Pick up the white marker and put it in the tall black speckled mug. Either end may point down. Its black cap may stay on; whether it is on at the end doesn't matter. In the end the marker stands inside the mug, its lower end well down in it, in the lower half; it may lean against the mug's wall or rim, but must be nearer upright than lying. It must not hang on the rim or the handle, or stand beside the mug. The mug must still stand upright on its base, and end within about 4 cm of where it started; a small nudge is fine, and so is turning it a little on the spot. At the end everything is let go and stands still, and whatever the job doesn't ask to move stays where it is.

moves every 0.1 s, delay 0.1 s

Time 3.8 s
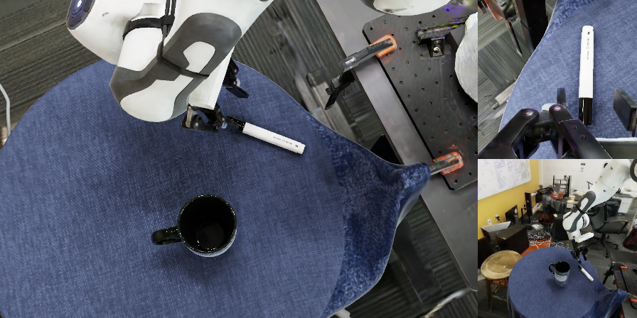C577 R499801339558580482470500404049e536654348

R492507500498505496500
R493507500499505496500
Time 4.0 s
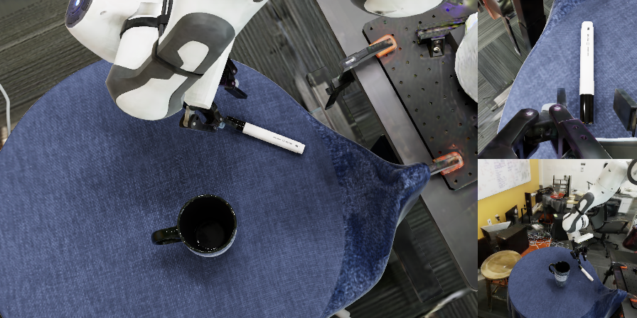C577 R499803339558579480468500405049e534656349

R493507500499506496500
R494505500499505497500
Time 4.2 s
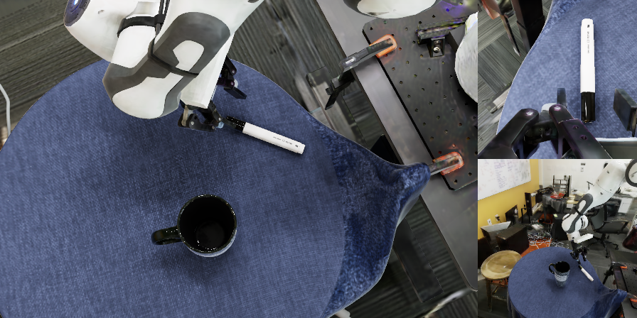C577 R498804340559578480467500406049e533658349

R494502499499505497500
R495499499499504498500
